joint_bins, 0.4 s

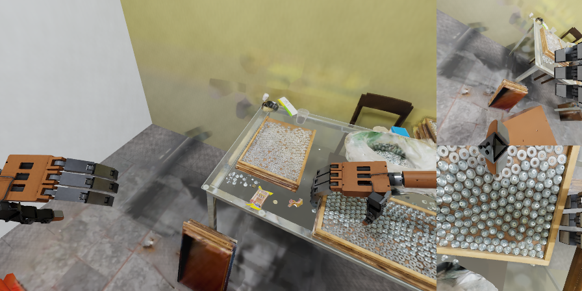R joints 127 -55 -81 -51 85 95 -96, 482 -485 61, -21 -48 -85, -94 -15 32, 114, tips -128 -30 147, -225 -161 109, -203 -194 107, -176 -221 96. L joints -112 -58 -119 56 -109 -133 -68, 438 442 180, 31 3 -95, 66 -73 19, 114, tips -132 40 142, -208 171 112, -183 202 110, -151 224 100. Torso joints 556. Base. Camera 85 2 736, 74 0 -67, -1 -100 0

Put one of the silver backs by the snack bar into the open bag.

112 128 132 106 132 125 137 255 128 128 128 128 128 127 128 128 128 128 128 128 130 133 139 129 117 135 128 241 128 128 128 128 128 128 128 128 128 128 128 128 128 128 128 128
